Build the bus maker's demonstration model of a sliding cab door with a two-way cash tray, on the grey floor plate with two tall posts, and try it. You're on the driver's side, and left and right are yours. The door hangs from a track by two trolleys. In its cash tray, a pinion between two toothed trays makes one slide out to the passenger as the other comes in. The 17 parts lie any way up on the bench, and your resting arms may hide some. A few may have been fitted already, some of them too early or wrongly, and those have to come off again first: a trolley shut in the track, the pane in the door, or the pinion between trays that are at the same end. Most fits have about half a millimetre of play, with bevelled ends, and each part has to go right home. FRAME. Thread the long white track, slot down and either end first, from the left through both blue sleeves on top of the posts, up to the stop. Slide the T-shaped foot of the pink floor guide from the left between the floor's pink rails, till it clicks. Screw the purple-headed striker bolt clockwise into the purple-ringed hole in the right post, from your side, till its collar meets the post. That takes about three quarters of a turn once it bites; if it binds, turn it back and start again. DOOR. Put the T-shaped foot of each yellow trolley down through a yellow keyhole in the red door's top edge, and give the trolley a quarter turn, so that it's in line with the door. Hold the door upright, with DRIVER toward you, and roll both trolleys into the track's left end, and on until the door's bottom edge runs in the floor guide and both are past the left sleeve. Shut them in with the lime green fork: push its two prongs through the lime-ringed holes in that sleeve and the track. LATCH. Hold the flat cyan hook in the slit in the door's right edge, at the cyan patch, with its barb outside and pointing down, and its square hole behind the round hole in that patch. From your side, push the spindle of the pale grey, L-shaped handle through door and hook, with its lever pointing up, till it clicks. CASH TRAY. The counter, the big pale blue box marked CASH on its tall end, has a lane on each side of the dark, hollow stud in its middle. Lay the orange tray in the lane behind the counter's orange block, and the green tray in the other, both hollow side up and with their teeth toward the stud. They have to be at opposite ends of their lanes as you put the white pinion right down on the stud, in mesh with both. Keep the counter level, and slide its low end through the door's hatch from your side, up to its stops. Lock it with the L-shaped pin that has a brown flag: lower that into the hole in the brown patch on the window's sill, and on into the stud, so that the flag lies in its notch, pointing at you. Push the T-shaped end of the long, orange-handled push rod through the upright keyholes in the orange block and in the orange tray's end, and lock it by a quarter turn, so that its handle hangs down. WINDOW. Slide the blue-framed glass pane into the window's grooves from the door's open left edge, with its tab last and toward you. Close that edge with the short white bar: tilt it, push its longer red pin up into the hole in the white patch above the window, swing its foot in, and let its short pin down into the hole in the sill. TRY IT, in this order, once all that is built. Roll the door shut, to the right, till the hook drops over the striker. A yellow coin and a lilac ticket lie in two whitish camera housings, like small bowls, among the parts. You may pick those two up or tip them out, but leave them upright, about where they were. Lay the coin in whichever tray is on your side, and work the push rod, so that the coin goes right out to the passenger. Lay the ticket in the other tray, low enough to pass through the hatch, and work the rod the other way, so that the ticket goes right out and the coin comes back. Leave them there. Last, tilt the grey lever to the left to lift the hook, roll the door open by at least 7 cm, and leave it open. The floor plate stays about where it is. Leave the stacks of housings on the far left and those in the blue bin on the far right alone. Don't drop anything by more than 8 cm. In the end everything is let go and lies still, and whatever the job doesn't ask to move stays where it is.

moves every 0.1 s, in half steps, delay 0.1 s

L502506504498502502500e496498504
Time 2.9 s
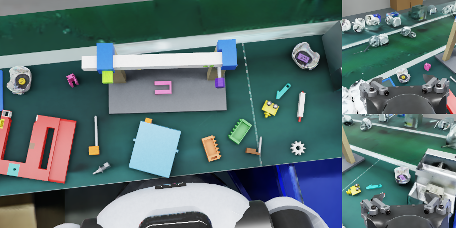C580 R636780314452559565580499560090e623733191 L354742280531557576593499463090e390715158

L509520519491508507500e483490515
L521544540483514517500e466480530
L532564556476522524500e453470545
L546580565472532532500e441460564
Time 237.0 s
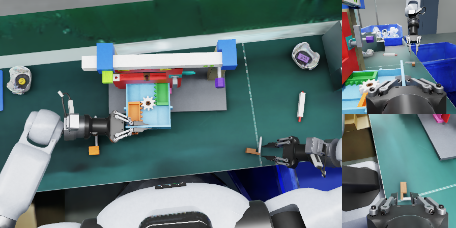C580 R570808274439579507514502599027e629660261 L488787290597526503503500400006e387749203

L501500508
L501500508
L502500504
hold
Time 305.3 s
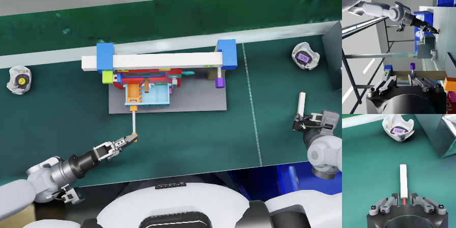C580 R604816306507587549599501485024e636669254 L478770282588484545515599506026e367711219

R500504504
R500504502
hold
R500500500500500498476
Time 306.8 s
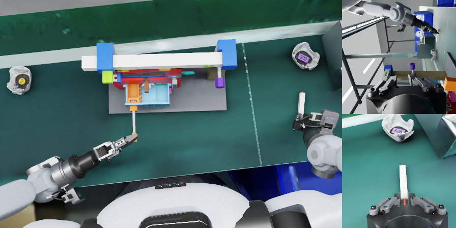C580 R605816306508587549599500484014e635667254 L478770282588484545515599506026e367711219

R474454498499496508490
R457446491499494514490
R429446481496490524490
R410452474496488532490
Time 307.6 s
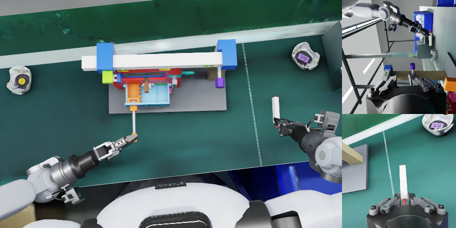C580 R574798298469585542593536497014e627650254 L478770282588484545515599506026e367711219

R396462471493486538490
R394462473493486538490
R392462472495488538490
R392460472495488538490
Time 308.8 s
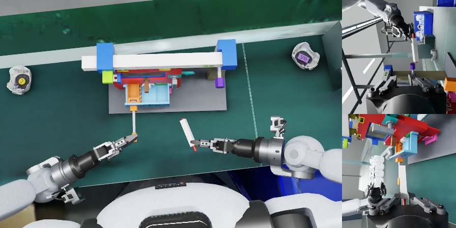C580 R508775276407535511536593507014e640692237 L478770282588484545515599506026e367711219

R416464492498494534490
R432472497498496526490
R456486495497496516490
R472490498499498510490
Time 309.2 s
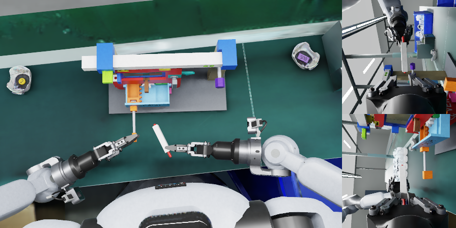C580 R494769274402516505517598506014e638720223 L478770282588484545515599506026e367711219

R490498501e497512510
Re501498512
R502504502
hold
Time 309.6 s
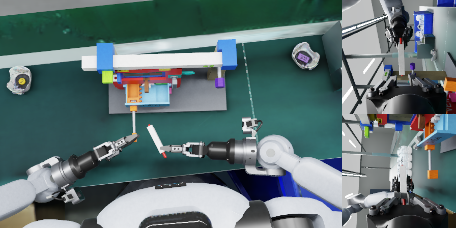C580 R492768273401515505515599506014e636724223 L478770282588484545515599506026e367711219

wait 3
L516498507
L527496512502498500500
L523492512
L517494509
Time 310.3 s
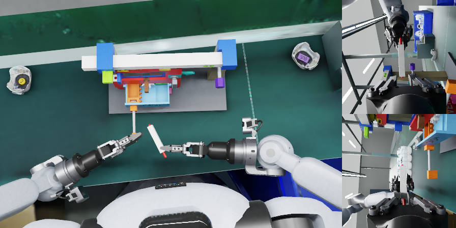C580 R493769274401515505515599506014e636724223 L482769284588483545515599507026e367712220

L517498511
L513496509
L511496509
L509496509
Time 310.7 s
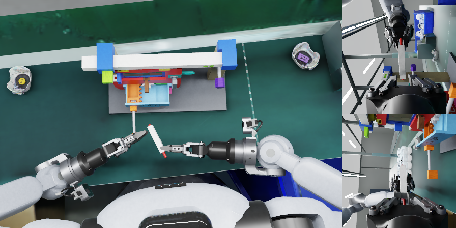C580 R493769274401515505515599506014e636724223 L484769285588484545515599507026e367714221

L510496507
L508498507
L509496509
L509496509
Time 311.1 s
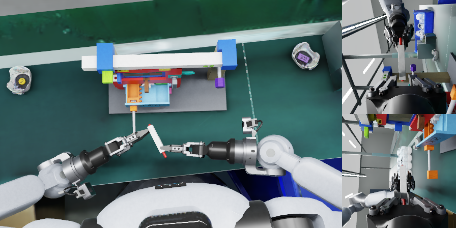C580 R493769274401515505515599506014e636724223 L486769286588484545515599507026e368714222

L508496507
L506498504
L504498504
hold
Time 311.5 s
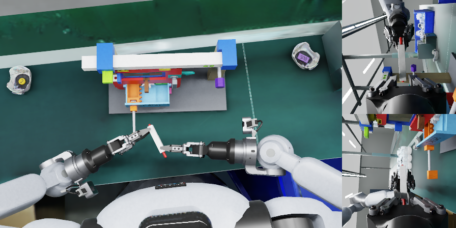C580 R493769274401515505515599506014e636724223 L487768287588484545515599507026e368715222

L500498502502498500474
L500498502502498500474
L500500500500500500484
L500500500500500500487
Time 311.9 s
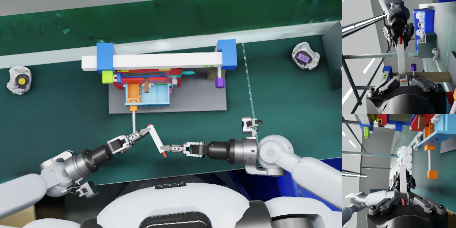C580 R492768274401515505515599507014e636724223 L487768287588484545515599508014e368715223

L500500500500500500487
L500500500500500500487
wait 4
R500500500500500500514
R500500500500500500511
R500500500500500500509
hold
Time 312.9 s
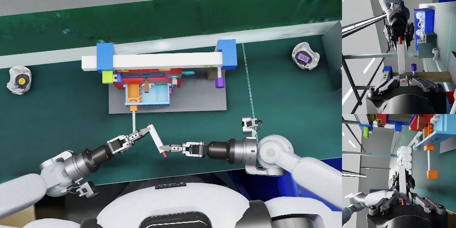C580 R493769274401515505515599506024e637724223 L487768287588483545515599508014e368715223

hold
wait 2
R510498501 L489502507494496494490
R522496500 L479504515489492489490
R536496499 L466510522483488485490
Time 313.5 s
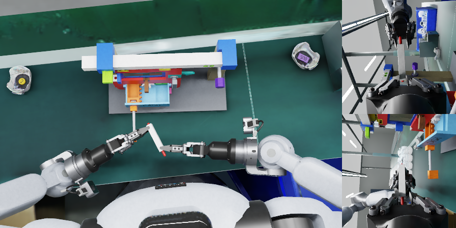C580 R494768274401514505515599507024e637722224 L486768288586482547518598505014e368716223

R542496499 L458512527477486480490
R546496497e520424533 L454514529475486480490
R546498497e517420537 L454514529477486480490
R538500495 L454514529477484480490
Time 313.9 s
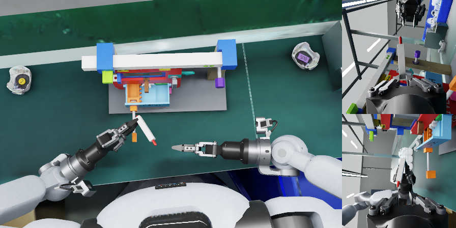C580 R503766274401514506514599507024e641708228 L476769295577478560534594491014e368717222

R532500496 L456514531475484480490
R518500497 L454514533472482474490
R508504501 L447514536472478470490
R502500500 L449514539472476466490
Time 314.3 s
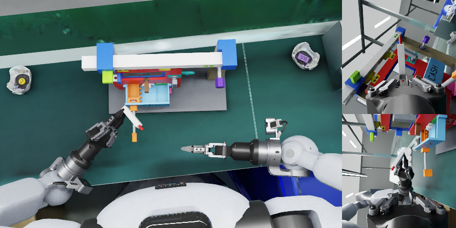C580 R507766273401515505515599507024e642700232 L466771302563478575553582480014e369719221

L451514541474472464490
L459514541474470464490e511530489
L467514540474472464490e511530485
L473510542474470464490
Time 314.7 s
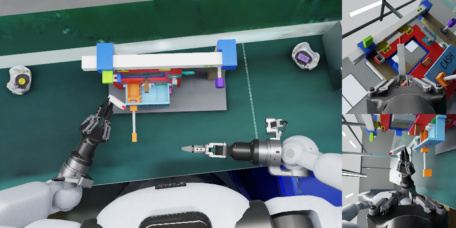C580 R507766273401515505515599506024e642700232 L456775311539480590577561480014e371724221

L481512543474468466490
L493510542474468466490
L501510540472470466490
L506506534478474472490e522542498
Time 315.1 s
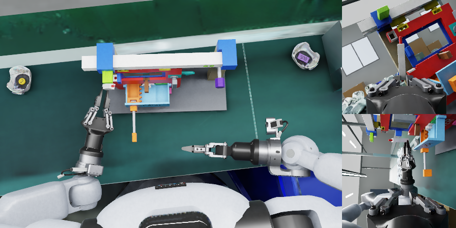C580 R508766273401515505515599506024e642699232 L453779320513494599593537490014e374731221

L508500529483478479490e523540492
L503502518489486487490
L503498512493492491490
L500502506496496496490
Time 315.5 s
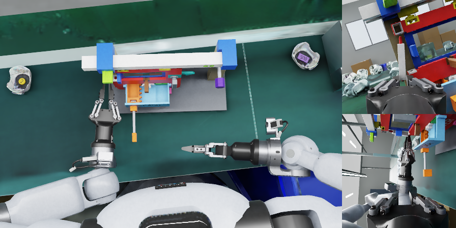C580 R507766273401515505515599506024e642699232 L454780324502502600596526497014e378737221

L502498502
hold
hold
hold
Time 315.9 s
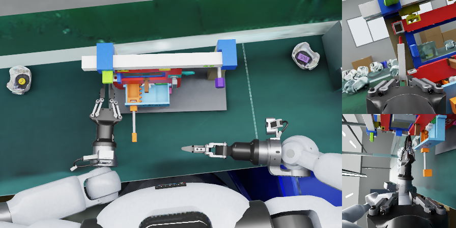C580 R507766273401515505515599506024e642699232 L454780325501503600597525498014e378737221

L496498502502502502490
L494498504504502504490
L498494504504502500490
L504492502
L508488503500500496490e503508484
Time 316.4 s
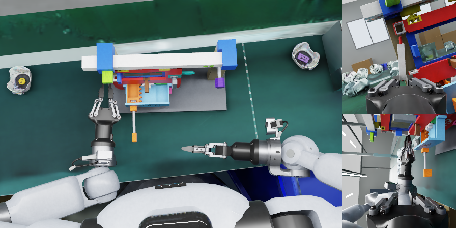C580 R507766273401515505515599506024e642699232 L453779325502501600597525498014e378737221

L508486501e505510482
L506486498500500494490
L506488500
L504490502
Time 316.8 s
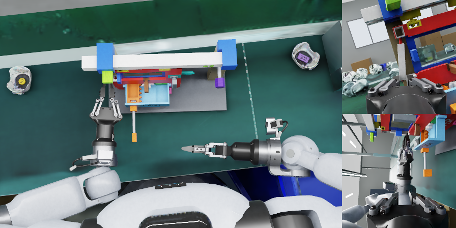C580 R507766273401515505515599506024e642699232 L455777325502501600598522498014e378738219

L504490502500500496490
L506486502e503506488
L506488502500500496490e505508484
L506494500501500492490
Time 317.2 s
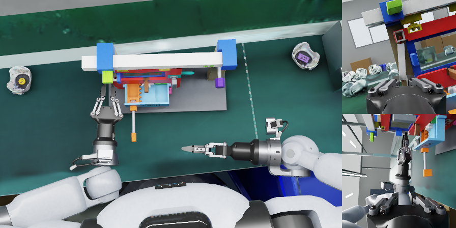C580 R507766273401515505515599506024e642699232 L456775325502501600598520498014e379739218

L510496499501500488490
L512498501501500484490
L512500501501500482490
L508498501501500488490
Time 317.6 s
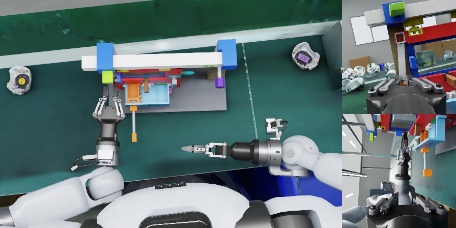C580 R507766273401515505515599506024e642699232 L458775325502500600600509498014e380741217

L508498501501500488490
L510500501501500484490e511516487
L508500503501500488490e509514485
hold
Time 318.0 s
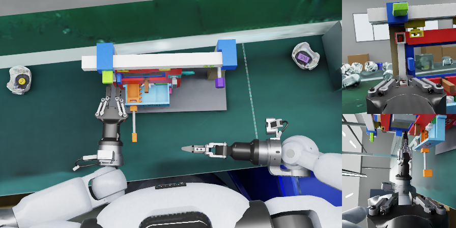C580 R507766273401515505515599506024e642699232 L460775325502499600600501498014e381743216

hold
hold
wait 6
L500504498498492500490
L498508498496486500490
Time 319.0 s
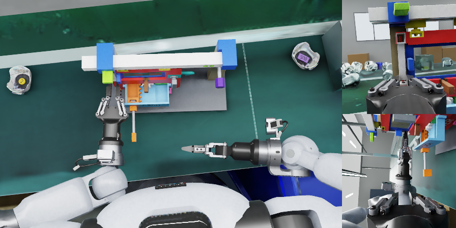C580 R507766273401515505515599506024e642699232 L459775325500499600600500500014e383744215

L500510498498490500490
L500510498e513514485
L498512498e507510480
L498510498
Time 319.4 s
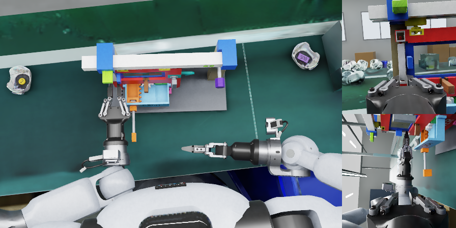C580 R507766273401515505515599506024e642699232 L459776325496500600600500504014e385748214

L498506500
L498504500
L498504498
L498504498
L498504498
L498504498
L498504498
L498504500
L500500500
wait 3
L500500500500500500514
L500500500500500500507
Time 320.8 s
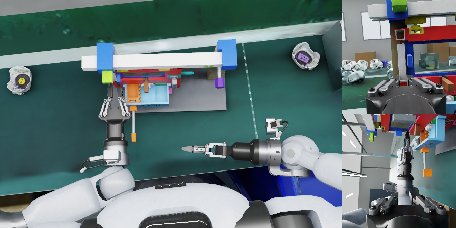C580 R507766273401515505515599506024e642699232 L459777325496500600600500504015e386748213

hold
L504498500
L504498500
L504498500
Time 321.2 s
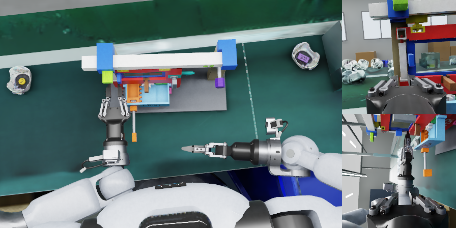C580 R507766273401515505515599506024e642699232 L459777325495500600600500505021e386748213

L503498486
L504498474
L498502466494508500500
L494502466490518501500
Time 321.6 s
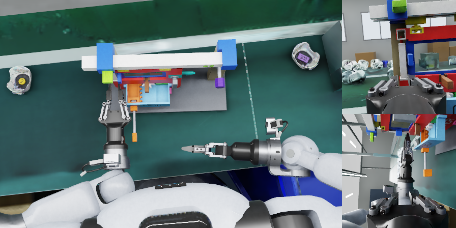C580 R507766273401515505515599506024e642699232 L460777321498501600600501502021e383743211

L487502479484530503479e433400483
L484504493478540502479e426372491
L474496506478542504488
L475492510479542507500
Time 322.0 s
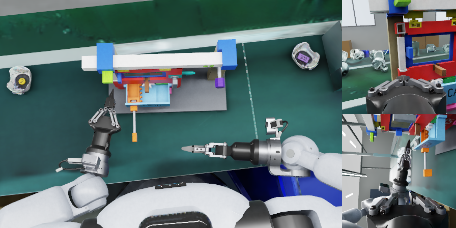C580 R507766273401515505515599506024e642699232 L457781318525518595597500475000e371723209

L475490512481540507500
L475492512482540505500
L475494514486532505500
L475496516489524507500
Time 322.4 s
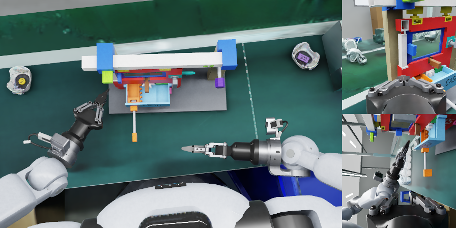C580 R507766273401515505515599506024e642699232 L454780319550532581586497449000e365702209

L485498511492516503500
L485494511496510502500
L492496505
L494496506
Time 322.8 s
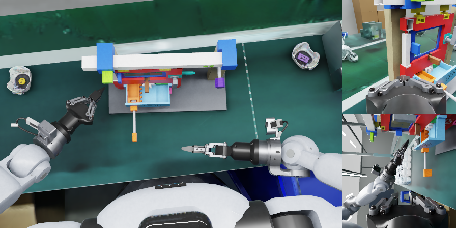C580 R507766273401515505515599506024e642699232 L452780320556536574581496441000e365698208

L498498504
L500498504
L500498504
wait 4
L509506513
L520510525
L526510530
